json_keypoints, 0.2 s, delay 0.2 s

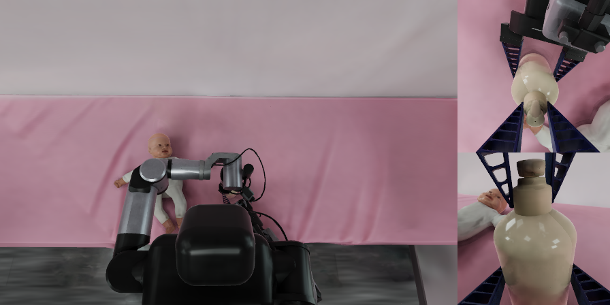R 311 -59 65, 85 51 -10, 52 -86 0, 73. L 308 -59 151, -1 0 -100, -73 69 0, 31. Camera 79 -49 1236, 34 -1 -94, -1 -100 0
{"right": {"points": [208.3, -120.2, 77.0, 286.6, -18.5, 65.5, 334.8, -98.6, 65.5]}, "left": {"points": [308.6, -58.6, 270.9, 289.3, -41.3, 151.0, 326.4, -76.4, 150.8]}}

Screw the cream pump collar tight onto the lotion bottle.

{"right": {"points": [208.4, -120.3, 77.0, 297.1, -36.0, 65.5, 324.4, -81.4, 65.4]}, "left": {"points": [307.7, -58.8, 270.9, 300.8, -51.7, 150.9, 315.0, -65.8, 150.9]}}
